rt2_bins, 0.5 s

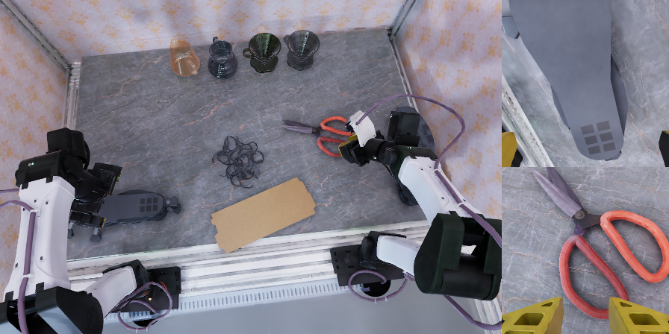R 307 -295 87, 55 36 -76, 52 -85 -3, 28. L 209 347 150, 4 7 -100, 95 -30 2, 93. Camera -4 3 878, 33 -2 -94, -11 -99 -2

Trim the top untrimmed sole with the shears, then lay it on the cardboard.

0 128 142 116 133 123 137 180 129 129 120 124 131 150 0
